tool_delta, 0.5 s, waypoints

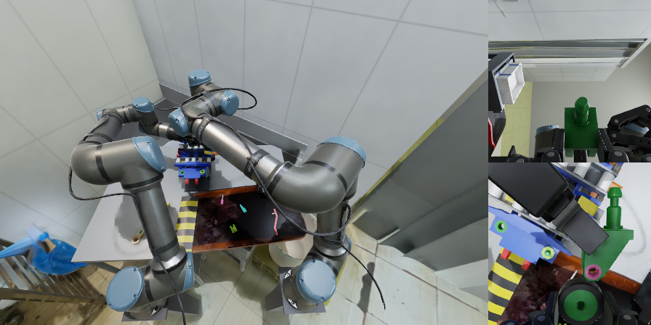R -145 627 612, -1 100 -2, 84 2 54, 43. L -175 637 669, 98 0 -22, 1 -100 1, 32. Camera 951, 2 77 63, 100 -2 0

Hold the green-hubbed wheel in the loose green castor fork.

R510502500500500500459 L500500500500500500469
